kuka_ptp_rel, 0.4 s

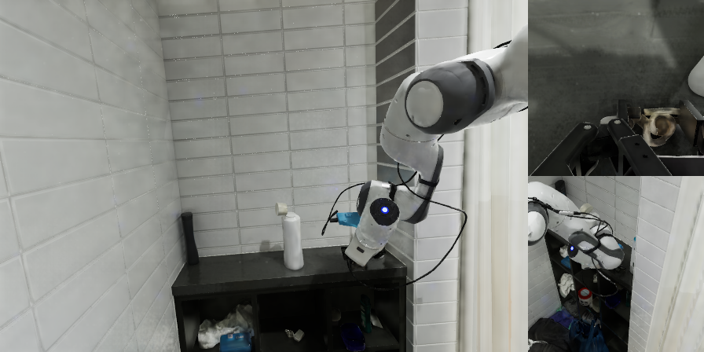R joints -5 50 -15 -91 -142 176 -20, 698 -216 306, 61 -36 -71, -51 -86 0, 49. Camera 79 439 738, 89 -44 -13, -45 -89 -7

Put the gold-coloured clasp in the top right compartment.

PTP_REL {A1 1.97, A2 -7.78, A3 -0.04, A4 -9.99, A5 -1.59, A6 -3.05, A7 2.23}
GRIP(8.7)
